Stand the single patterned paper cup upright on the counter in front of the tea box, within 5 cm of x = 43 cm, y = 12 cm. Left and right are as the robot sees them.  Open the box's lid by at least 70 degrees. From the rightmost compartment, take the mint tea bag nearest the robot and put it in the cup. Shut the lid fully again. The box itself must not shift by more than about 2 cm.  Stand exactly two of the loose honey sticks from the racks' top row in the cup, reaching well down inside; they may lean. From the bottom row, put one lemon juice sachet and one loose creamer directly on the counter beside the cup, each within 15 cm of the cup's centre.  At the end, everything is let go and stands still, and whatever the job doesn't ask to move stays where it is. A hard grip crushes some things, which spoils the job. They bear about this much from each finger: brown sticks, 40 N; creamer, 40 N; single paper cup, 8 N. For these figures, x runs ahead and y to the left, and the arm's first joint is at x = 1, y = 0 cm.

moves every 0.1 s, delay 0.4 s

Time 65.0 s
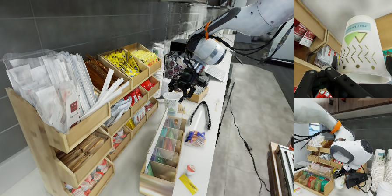C529 R533607439448575460562501422081e617495376

hold
hold
hold
hold
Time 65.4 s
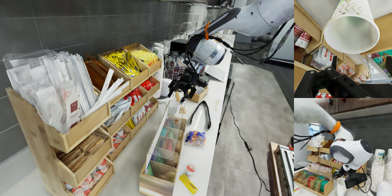C529 R534608437450576458564500423081e617495376

hold
hold
hold
hold
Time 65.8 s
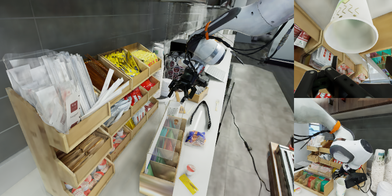C529 R534608437450576458564500423081e617495375

hold
hold
hold
hold
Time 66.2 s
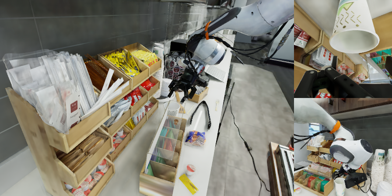C529 R534608437450576458564500423081e617495375

hold
hold
R509503510500500500507
R518506519500500500507
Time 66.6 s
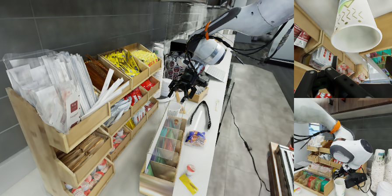C529 R534608437450576458564500423081e617495376

R527509528500500500505
R531512533
R525517530
R517522524
R503529511
R492534501501497501500
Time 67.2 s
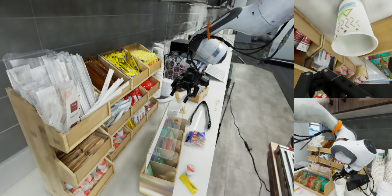C529 R539608441450576458563499422088e618495377

R482537494501498502500
R477538492501499503500
R480531497502499503500
R481529499503500502500
